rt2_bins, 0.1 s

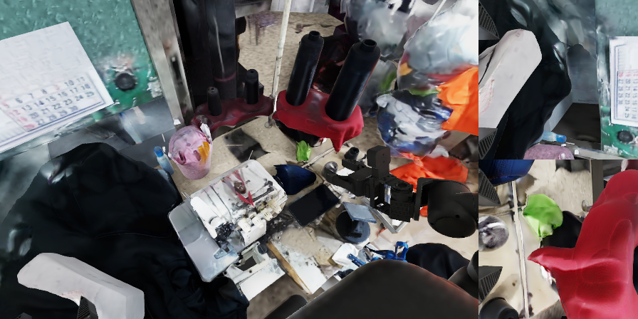R 339 -430 44, 83 -10 -55, -12 -99 0, 68. L 365 327 190, 92 -27 -29, -28 -96 -1, 94. Camera 165 53 699, 47 -30 -83, -53 -85 0

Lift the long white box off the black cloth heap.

0 126 129 132 128 128 128 71 128 128 128 128 128 128 0
